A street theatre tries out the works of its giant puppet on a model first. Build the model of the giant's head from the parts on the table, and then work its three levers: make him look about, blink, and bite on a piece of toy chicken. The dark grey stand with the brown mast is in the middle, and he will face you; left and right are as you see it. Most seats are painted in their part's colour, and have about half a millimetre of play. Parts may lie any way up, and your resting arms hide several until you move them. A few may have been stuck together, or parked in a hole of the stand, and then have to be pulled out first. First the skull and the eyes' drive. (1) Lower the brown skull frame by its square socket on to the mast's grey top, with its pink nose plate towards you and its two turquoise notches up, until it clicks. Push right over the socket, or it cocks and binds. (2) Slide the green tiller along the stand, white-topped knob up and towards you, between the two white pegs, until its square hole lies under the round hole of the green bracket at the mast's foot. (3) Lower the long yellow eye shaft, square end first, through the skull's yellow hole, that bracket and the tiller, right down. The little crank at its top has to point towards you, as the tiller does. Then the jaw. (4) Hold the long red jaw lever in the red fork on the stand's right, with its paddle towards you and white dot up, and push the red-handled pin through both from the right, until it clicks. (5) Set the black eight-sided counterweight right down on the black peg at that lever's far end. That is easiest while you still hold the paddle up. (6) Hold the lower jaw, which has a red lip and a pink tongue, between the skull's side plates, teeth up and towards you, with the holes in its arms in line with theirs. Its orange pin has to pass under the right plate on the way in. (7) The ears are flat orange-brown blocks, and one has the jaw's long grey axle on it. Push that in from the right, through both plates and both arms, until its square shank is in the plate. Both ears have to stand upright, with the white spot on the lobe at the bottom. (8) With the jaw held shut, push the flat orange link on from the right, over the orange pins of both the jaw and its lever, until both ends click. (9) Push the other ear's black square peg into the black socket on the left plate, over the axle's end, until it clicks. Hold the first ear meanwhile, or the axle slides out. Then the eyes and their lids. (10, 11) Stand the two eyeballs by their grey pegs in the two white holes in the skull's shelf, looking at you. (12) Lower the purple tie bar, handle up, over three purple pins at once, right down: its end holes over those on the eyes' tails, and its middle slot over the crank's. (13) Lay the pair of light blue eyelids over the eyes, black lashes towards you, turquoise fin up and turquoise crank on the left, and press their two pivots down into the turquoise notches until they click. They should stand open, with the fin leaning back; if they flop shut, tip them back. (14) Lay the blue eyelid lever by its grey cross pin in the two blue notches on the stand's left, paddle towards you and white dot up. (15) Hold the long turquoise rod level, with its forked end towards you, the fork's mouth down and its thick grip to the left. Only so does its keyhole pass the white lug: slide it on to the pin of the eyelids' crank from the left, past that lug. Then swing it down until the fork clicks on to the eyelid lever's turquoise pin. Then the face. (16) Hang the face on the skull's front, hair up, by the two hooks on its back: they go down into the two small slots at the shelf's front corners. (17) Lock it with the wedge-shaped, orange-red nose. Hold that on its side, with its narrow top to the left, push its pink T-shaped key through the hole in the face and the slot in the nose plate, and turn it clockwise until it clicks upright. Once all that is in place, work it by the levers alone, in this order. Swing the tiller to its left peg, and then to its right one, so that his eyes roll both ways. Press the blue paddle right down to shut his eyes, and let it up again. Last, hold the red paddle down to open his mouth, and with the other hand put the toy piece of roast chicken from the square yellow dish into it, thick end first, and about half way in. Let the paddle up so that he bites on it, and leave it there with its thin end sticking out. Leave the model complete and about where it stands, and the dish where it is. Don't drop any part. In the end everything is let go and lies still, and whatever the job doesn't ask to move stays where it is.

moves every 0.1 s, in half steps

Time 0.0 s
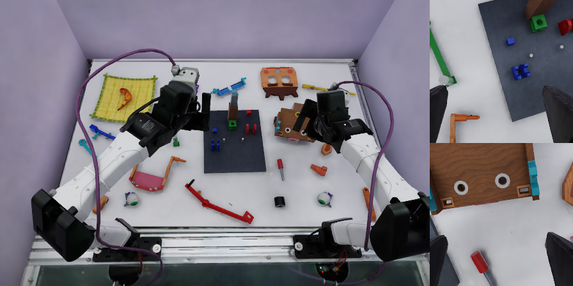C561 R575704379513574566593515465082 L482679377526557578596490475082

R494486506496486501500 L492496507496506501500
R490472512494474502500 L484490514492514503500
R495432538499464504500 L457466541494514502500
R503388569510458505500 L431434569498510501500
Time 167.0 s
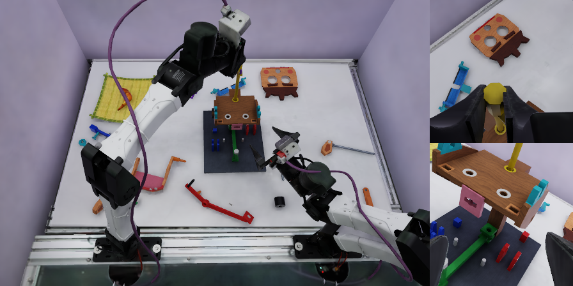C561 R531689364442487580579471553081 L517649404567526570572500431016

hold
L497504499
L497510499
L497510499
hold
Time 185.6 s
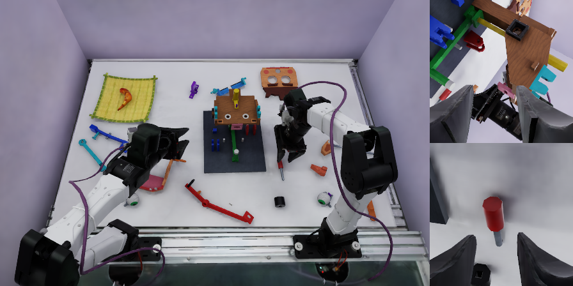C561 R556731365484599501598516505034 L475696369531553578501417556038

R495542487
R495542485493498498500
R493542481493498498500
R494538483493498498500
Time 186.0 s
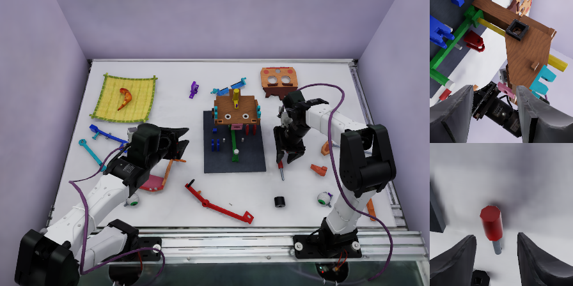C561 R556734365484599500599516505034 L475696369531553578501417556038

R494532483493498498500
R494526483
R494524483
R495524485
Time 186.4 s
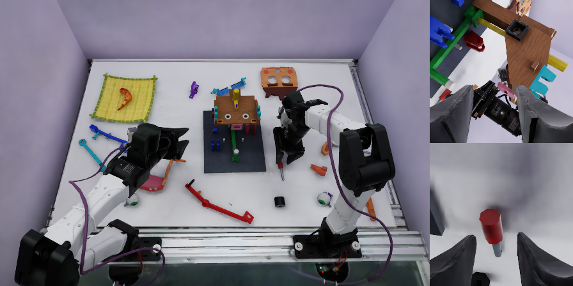C561 R556735365484599500599516505034 L475696369531553578501417556038

R495524485
R496522484
R499514490
R501504496
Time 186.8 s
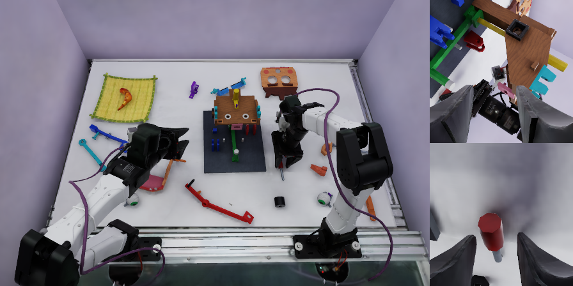C561 R556738363484599497599516505034 L475696369531553578501417556038

hold
hold
hold
R500498500500500500466
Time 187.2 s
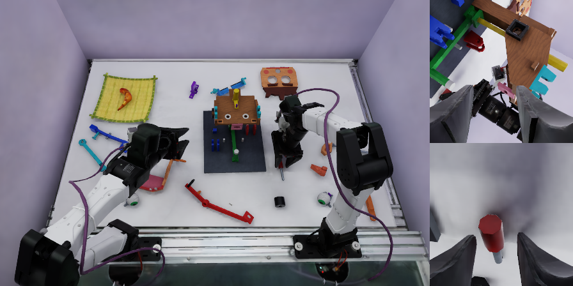C561 R555738363484599497599516505028 L475696369531553578501417556038

R500498500500500500466
R500498500500500500478
R502498499500500500485
R500498500500500500485
R500500500500500500485
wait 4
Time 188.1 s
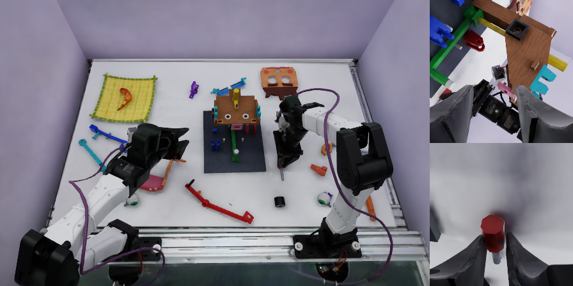C561 R555738363484599497599516505016 L475696369532553578501417556038

R502474489496502499490 L517478507515516512489
R503450478489502500490 L536456511531530521489
R501418497492512503490 L564420519550546533491
R498384524499522509490 L590384527567558538500
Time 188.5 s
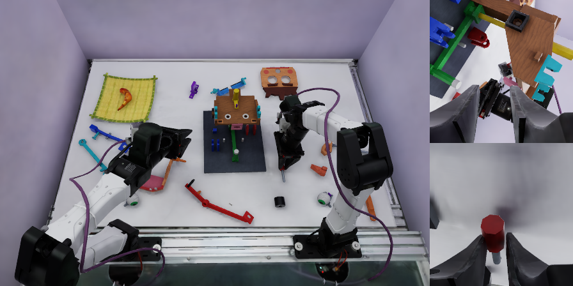C561 R555734361485599493599516503016 L479694369536550579515413548027

R495350568513540519490 L607350532583564541500
R499330587518556526490 L610336533593564541500
R501318591518570534490 L610340528600558541500
R497316586519576540490 L611346526604554541500
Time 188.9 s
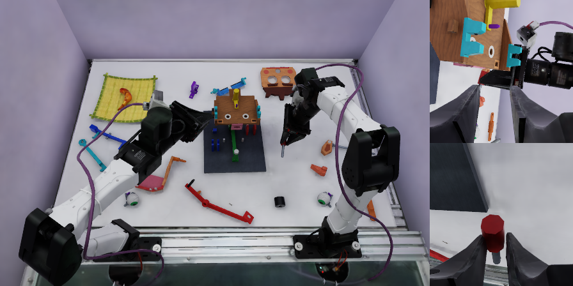C561 R555713376474596508594528480016 L495676374553528580540408506027

R490312574518578549490 L613354523608548540500
R485306569517580553490 L613354523613544538500
R484298563518580562490 L614368523612536534500
R484292561517578566490 L616380520608532529500
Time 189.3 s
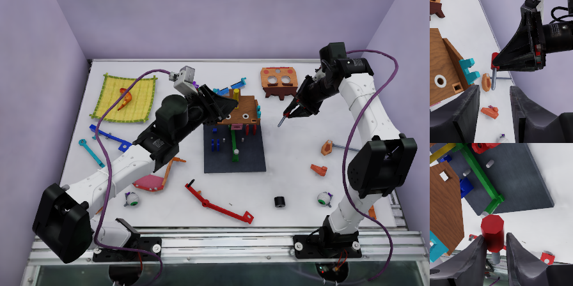C561 R554689388460587529572550451016 L512663377568506573551425458027

R485284552520574574490 L609396514598524524500
R487274552523572577490 L599408509592520518500
R482284534527562575490 L574418505574514512500
R477292519532554571490 L554428502561510506500
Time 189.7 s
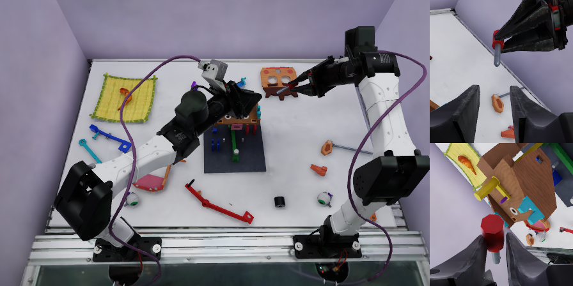C561 R552664394449570550532570436016 L526657379576490564552451430027

R460348495527538563490 L530438502543506502500
R448404478522528556490 L516444498531502497500
R447460472511516543490 L512452498522502496500
R450484478508510533490 L509458497516502496500
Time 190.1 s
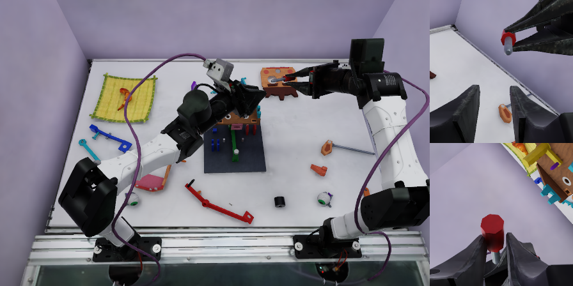C561 R546655389443556560506576435016 L528654380577485561552459425027

R469472496513506523490 L509462497513502495500
R486466507515506514490 L509464497511502496500
R495458510520504508490 L508468497509502497500
R499460509518502504490 L506482500506502498500
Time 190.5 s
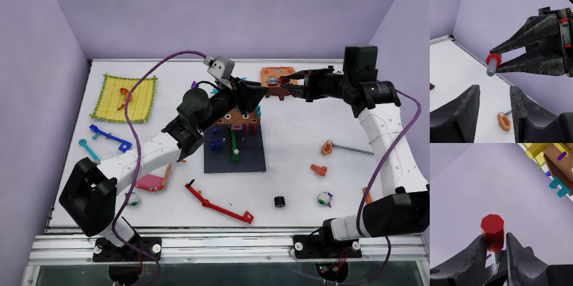C561 R544655388441553562499575434016 L529650379578480560550462422027

R498464505518500502490 L503496501
R499466503516500503490 L503506501
R499470503515500501490 L501508502
R498476501511500500490 L498504501
